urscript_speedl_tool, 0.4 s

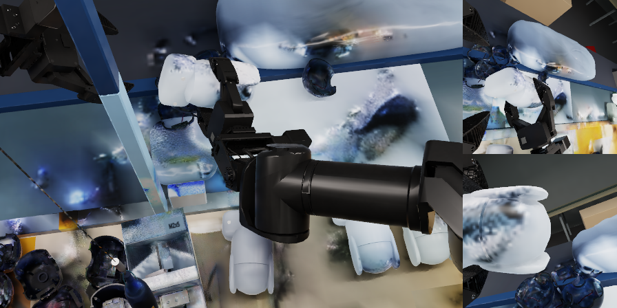R -51 740 516, -34 26 90, -27 90 -35, 88. L -168 619 465, 63 67 38, 31 24 -92, 92. Camera 1014, 0 90 43, 100 0 0

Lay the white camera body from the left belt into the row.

speedl(in_tool([0.239, 0.172, -0.090, -0.35, 0.70, 0.96]), a=5) # right
rq_move(124) # right
speedl(in_tool([0.000, 0.000, 0.000, 0.00, 0.00, 0.00]), a=5) # left
rq_move(0) # left
